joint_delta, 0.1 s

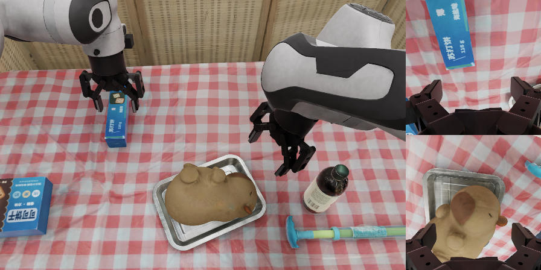R joints -47 8 54 -130 15 124 9, 469 -130 180, -21 29 -93, -83 -56 1, 85. L joints 19 35 -25 -92 11 105 -55, 603 220 141, -32 -3 -95, 2 -100 3, 78. Camera 152 -11 775, 52 2 -85, 5 -100 0

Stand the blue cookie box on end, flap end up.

R495477495487515511481501 L457656539757509355480501
